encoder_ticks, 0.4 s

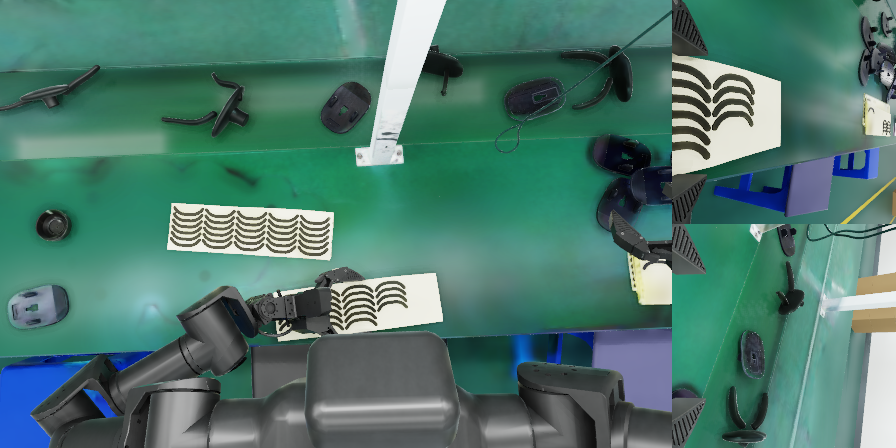R joints -13 -131 84 -119 -91 -48 27, 338 -503 214, 77 35 -53, 41 -91 0, 107. L joints 10 54 -41 -143 10 33 -30, 166 -35 34, 5 -81 -58, -100 -7 1, 102. Camera 158 34 1113, 17 -1 -99, -4 -100 0
1900,562,3004,698,1010,1501,2354,107,2166,2666,1586,427,2159,2428,1709,102

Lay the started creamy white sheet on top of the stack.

1900,562,3004,698,1010,1501,2354,108,2146,2676,1673,267,2255,2588,1709,99
